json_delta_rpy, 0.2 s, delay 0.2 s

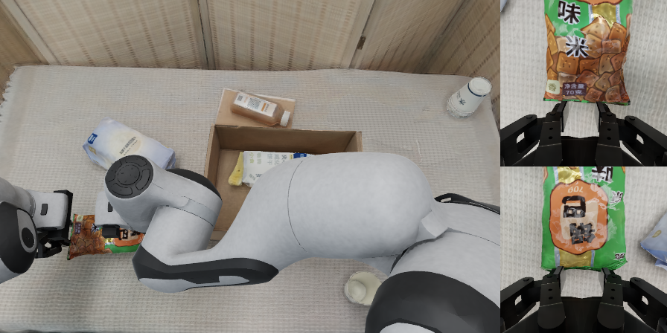R 410 188 79, 1 12 -99, 100 10 2, 40. L 396 394 80, 4 -2 -100, -99 -10 -4, 32. Camera 215 -27 876, 41 1 -91, 2 -100 0

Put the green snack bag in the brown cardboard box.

{"right": {"position": {"x": 2.7, "y": -14.4, "z": 32.8}, "rotation": {"roll": 0.1, "pitch": 0.1, "yaw": -0.2}}, "left": {"position": {"x": 4.6, "y": -12.5, "z": 31.1}, "rotation": {"roll": 0.0, "pitch": -0.3, "yaw": -0.4}}}
